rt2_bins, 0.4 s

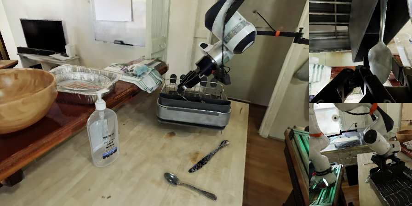R 566 -64 193, 60 40 -69, -41 90 16, 37. Camera 384 605 480, 36 -81 -46, -91 -42 3

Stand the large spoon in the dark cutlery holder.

0 127 128 128 128 128 128 255
